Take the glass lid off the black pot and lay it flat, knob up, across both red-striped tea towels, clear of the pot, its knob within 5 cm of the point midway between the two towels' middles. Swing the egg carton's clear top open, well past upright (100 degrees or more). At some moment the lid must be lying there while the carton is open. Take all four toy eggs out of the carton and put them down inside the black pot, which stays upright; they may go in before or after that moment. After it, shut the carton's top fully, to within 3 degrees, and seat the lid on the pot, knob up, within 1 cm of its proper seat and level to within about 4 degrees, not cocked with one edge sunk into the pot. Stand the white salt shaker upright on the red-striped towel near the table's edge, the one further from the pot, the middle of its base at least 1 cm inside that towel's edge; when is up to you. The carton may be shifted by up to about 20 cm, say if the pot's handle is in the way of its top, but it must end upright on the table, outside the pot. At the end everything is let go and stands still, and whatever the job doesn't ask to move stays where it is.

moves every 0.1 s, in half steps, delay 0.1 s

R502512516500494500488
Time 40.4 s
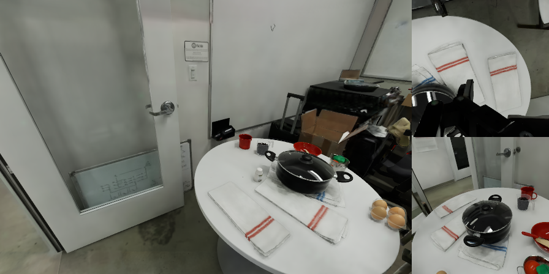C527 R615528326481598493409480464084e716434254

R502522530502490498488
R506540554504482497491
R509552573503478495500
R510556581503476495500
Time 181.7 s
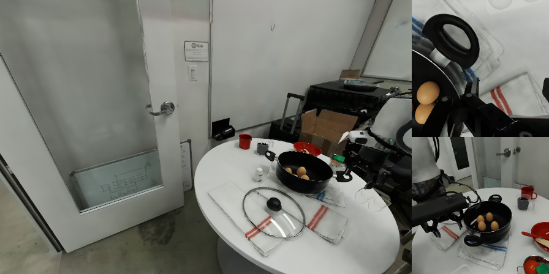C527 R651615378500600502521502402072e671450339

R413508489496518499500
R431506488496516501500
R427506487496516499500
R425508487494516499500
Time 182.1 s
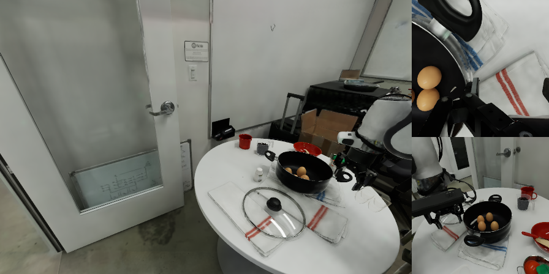C527 R640616377499600502516502401072e664452337

R413508489494518499500
R434506490494516499500
R428506489496516499500
R423508487496516499500
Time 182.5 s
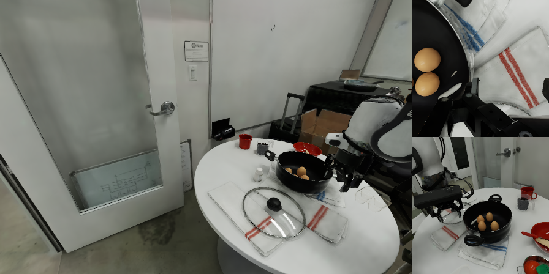C527 R630617377499600502511502401072e658454336

R413508487496518499500
R436506489496516499500
R434506490495516497500
R432508492495516497500
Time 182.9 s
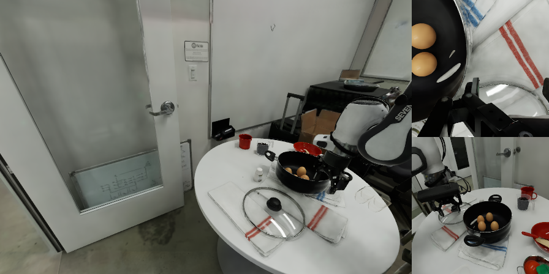C527 R618618375499600502506502400072e652457334

R420508492495518497500e462520487
R436506491495516497500
R434508492495516497500
R430510492495516497500
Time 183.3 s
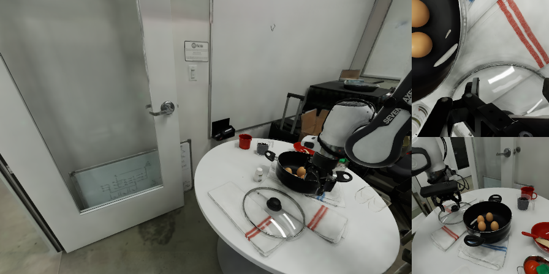C527 R607620374499600502501502400072e647459332

R418510492495516497500
R438508493495514497500
R434510492495514497500
R432510492495516497500
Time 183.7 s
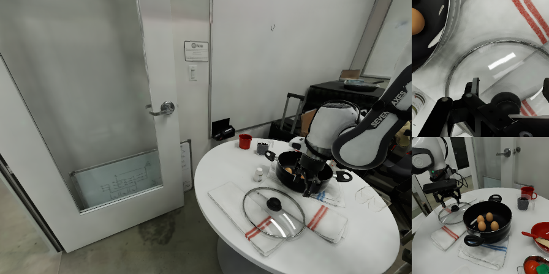C527 R596621373499600502496502400072e642463330

R428510492495516497500
R434508492495516497500
R442508492495514497500
R454506493495514497500
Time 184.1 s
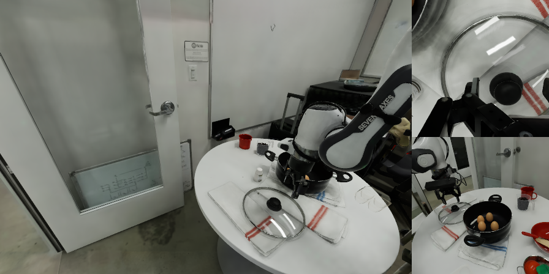C527 R585622372499600502492502400072e637466328

R463506495495512497500
R471504494495512497500
R475502496495512497500
R479502493495510497500
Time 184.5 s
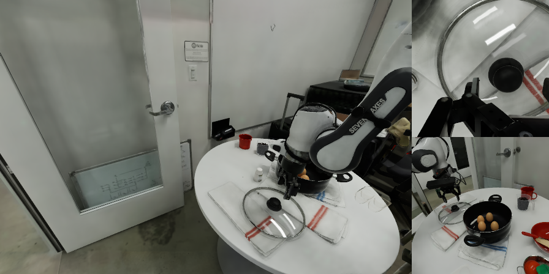C527 R579623372499600502489502401072e635469327

R481500493495510497500
R483500492495510497500
R483500492495510497500
R489500492495510497500
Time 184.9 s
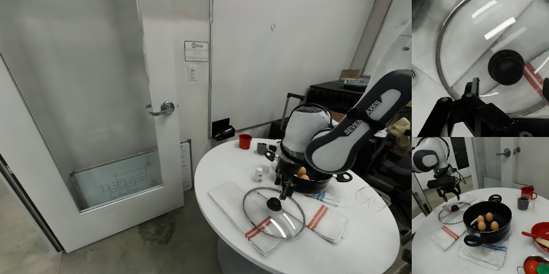C527 R575624372499600502487502401072e633471326

R495498491495508497500
R499498492495508497500
R503498491495508497500
R503496493495508497500
